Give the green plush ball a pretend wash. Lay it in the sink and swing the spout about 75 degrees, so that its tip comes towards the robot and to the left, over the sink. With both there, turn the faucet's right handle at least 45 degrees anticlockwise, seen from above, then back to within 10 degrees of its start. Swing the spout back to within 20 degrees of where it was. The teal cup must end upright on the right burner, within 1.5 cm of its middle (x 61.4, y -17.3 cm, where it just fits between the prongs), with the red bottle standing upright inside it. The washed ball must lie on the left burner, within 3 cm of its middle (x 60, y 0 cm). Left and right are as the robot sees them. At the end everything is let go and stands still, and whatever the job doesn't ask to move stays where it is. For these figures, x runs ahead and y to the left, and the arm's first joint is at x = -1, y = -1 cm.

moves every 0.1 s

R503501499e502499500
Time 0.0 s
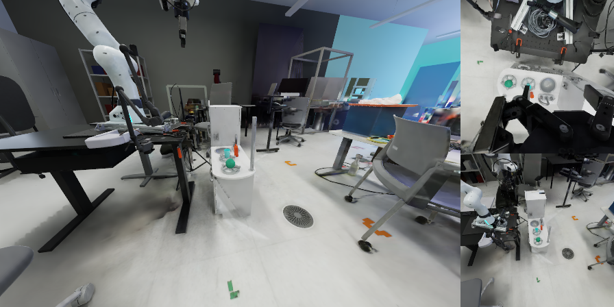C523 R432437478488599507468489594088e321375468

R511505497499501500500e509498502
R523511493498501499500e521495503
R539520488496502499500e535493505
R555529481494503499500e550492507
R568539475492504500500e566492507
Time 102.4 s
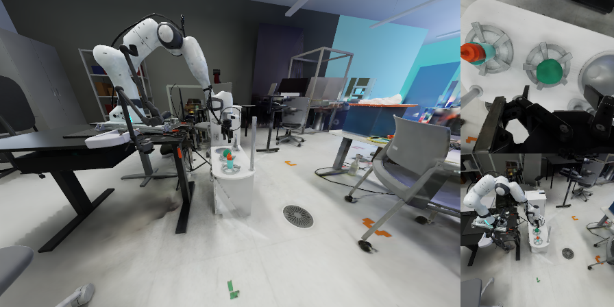C523 R492580488500600500458500591088e417428480

hold
hold
hold
hold
hold
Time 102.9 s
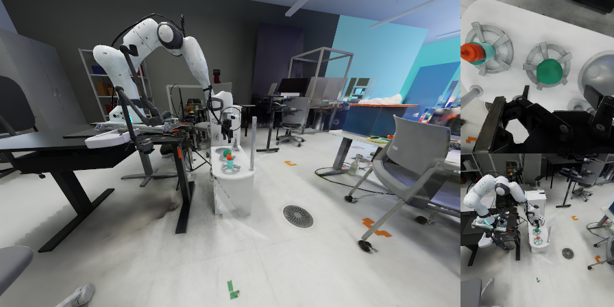C523 R492580488500600500458500591088e417428480

hold
hold
hold
hold
hold
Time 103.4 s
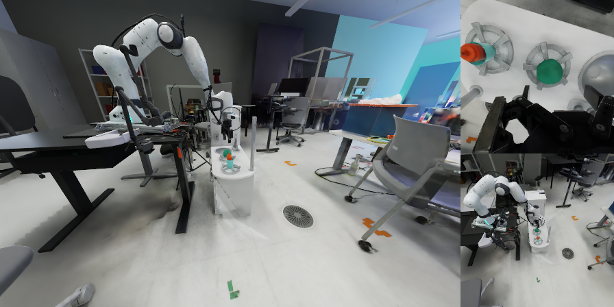C523 R492580488500600500458500591088e417428480

done
